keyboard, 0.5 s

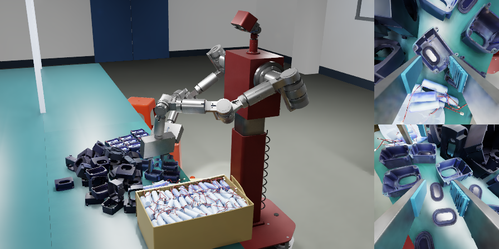R -137 785 1740, -30 64 -71, -92 -1 39, 38. L -140 779 1579, -12 97 22, 87 -1 49, 42. Camera 840, 0 34 94, 100 0 0

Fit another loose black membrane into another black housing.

R> d1 f4 w1
